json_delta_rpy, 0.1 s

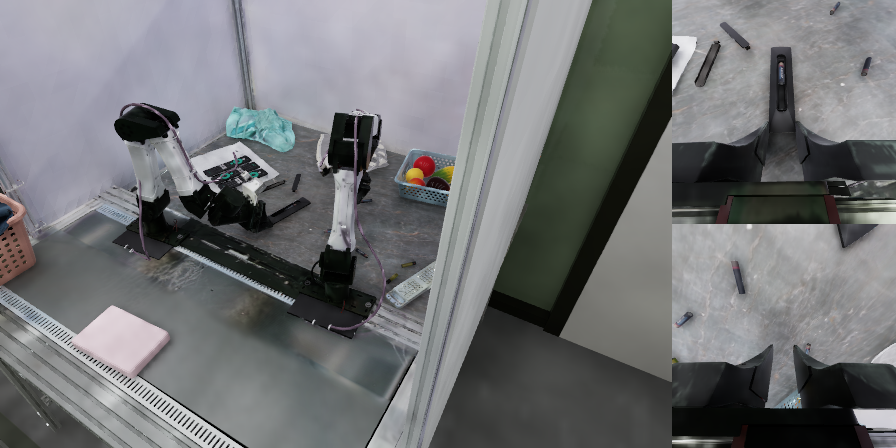R 343 -202 72, -22 30 -93, 79 61 1, 30. L 178 31 19, 87 -33 -37, -36 -93 0, 44. Camera -712 -644 902, 70 33 -64, 43 -90 0

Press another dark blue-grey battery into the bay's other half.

{"right": {"position": {"x": -11.0, "y": 2.6, "z": -0.3}, "rotation": {"roll": 0.1, "pitch": -0.2, "yaw": 0.4}, "grip": 0.35}, "left": {"grip": 0.00}}
